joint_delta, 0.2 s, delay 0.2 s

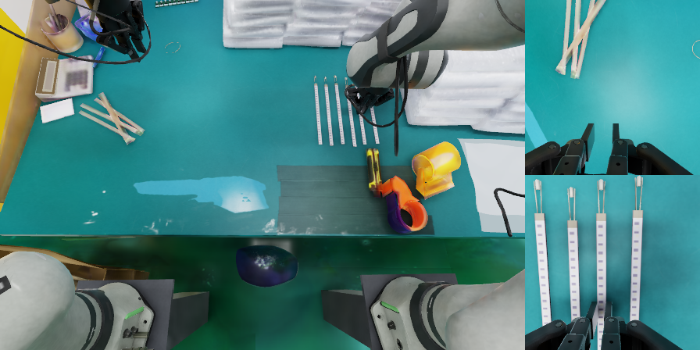R joints 10 30 -7 -125 9 154 -3, 557 -319 13, 1 0 -100, -3 -100 0, 12. L joints 44 12 -51 -117 11 124 -83, 569 280 235, 1 0 -100, 93 -37 1, 24. Camera 67 -1 704, 37 -1 -93, -2 -100 0

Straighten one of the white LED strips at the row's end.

R505484492496491486506488 L500500500500500500500501
